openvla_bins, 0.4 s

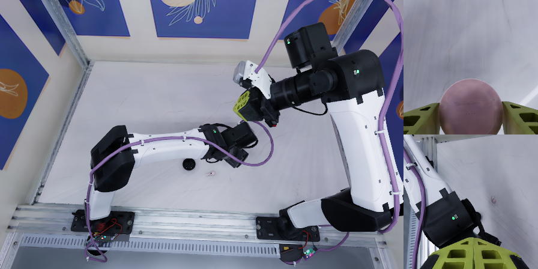R 83 -56 544, -75 22 63, 20 -82 53, 0. L 113 61 827, 33 12 94, 72 61 -33, 50. Camera 836, -1 -50 -86

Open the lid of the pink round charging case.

116 127 148 129 117 122 0 50 123 93 133 171 171 20
